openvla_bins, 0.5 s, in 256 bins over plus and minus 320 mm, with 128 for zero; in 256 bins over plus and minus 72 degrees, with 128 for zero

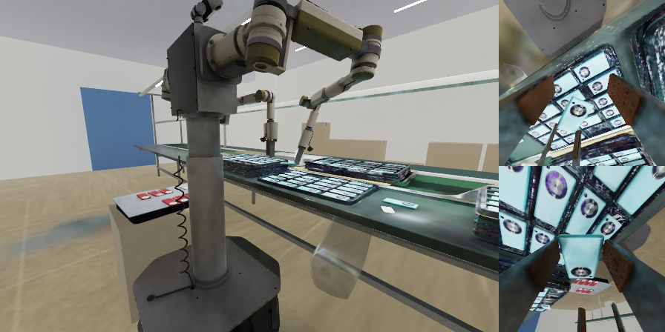R 263 -30 1046, -28 93 23, -31 14 -94, 54. L 115 -67 1054, 1 98 18, -16 -17 97, 67. Camera 283, 0 -98 -18

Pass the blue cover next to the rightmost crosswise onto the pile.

168 145 109 125 188 134 128 128 128 128 128 128 128 197
